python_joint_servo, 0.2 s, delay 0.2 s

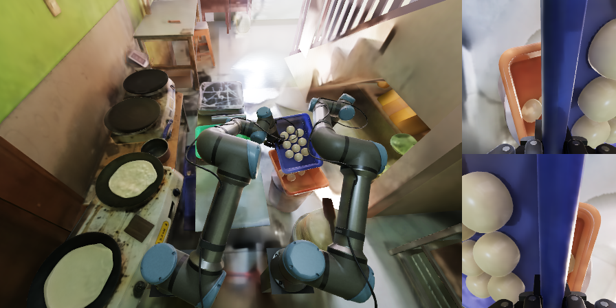R joints -110 -158 -36 -95 107 -47, 727 -543 94, -16 38 -91, 38 -83 -41, 17. L joints -113 -147 -65 -50 69 -24, 674 -300 94, 1 -40 -92, 0 -92 40, 18. Camera -122 0 1053, 62 -1 -79, -2 -100 -1
right.servo_j([-1.911, -2.761, -0.623, -1.655, 1.870, -0.827])
right.gripper.move(0.017)
left.servo_j([-1.966, -2.563, -1.138, -0.865, 1.199, -0.420])
left.gripper.move(0.018)

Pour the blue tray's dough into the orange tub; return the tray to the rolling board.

right.servo_j([-1.927, -2.713, -0.709, -1.476, 1.963, -0.876])
right.gripper.move(0.000)
left.servo_j([-1.983, -2.552, -1.163, -0.700, 1.303, -0.415])
left.gripper.move(0.000)
